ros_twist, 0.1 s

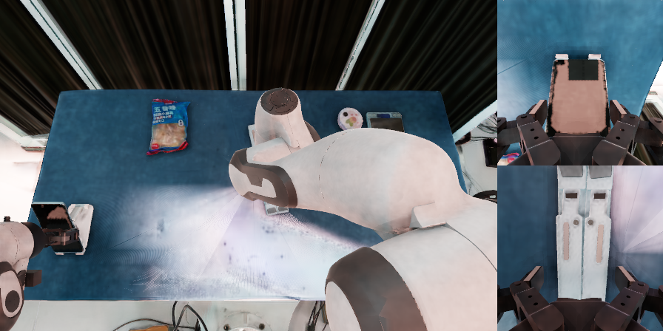R 547 -52 26, -1 -2 -100, -27 96 -2, 85. L 325 440 91, 32 3 -95, -7 100 1, 73. Camera 207 -9 870, 38 2 -93, 7 -100 1

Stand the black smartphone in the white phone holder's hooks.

right_twist: {linear: {x: 0.005, y: -0.001, z: 0.004}, angular: {x: 0.00, y: 0.00, z: 0.00}}
right_gripper: {position: 0.085}
left_twist: {linear: {x: 0.004, y: -0.001, z: -0.006}, angular: {x: 0.00, y: 0.00, z: 0.00}}
left_gripper: {position: 0.033}
